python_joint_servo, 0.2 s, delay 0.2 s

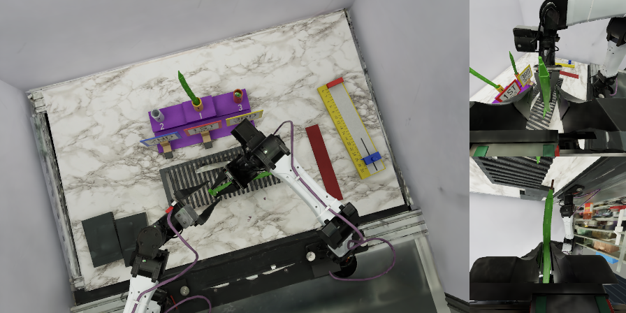R joints 28 112 106 -77 -51 97, 277 18 243, -30 72 -62, -92 -39 -1, 17. L joints -30 66 47 20 37 -2, 274 32 302, 40 -92 0, -92 -40 2, 49. Camera 236 -21 1342, 11 -3 -99, -27 -96 0
right.servo_j([0.490, 1.962, 1.847, -1.343, -0.882, 1.695])
right.gripper.move(0.017)
left.servo_j([-0.524, 1.153, 0.817, 0.354, 0.643, -0.034])
left.gripper.move(0.049)

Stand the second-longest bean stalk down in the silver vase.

right.gripper.move(0.000)
left.servo_j([-0.525, 1.156, 0.817, 0.354, 0.642, -0.034])
left.gripper.move(0.032)
